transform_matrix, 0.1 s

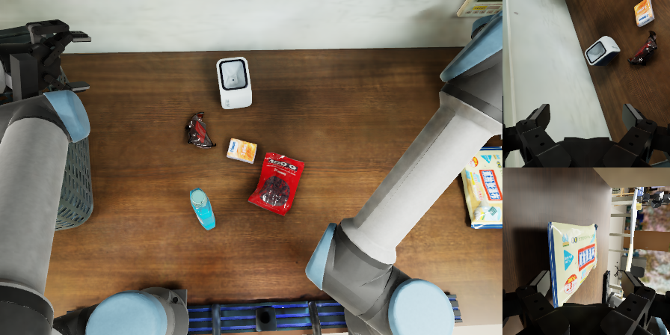R 410 -599 83, -91 -2 -41, -41 -1 91, 85. L 465 341 337, 55 -58 -60, -56 27 -78, 85. Camera 19 57 894, 37 -4 -93, -4 -100 2
right matrix: 0.024 -0.408 -0.913 0.410 -1.000 -0.012 -0.020 -0.599 -0.003 0.913 -0.408 0.083; gripper: 0.085
left matrix: -0.618 -0.558 0.554 0.465 -0.766 0.272 -0.582 0.341 0.174 -0.784 -0.596 0.337; gripper: 0.085

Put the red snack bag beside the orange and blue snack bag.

right matrix: 0.024 -0.408 -0.913 0.411 -1.000 -0.012 -0.021 -0.596 -0.002 0.913 -0.408 0.082
left matrix: -0.619 -0.558 0.554 0.465 -0.767 0.274 -0.581 0.341 0.173 -0.784 -0.597 0.337
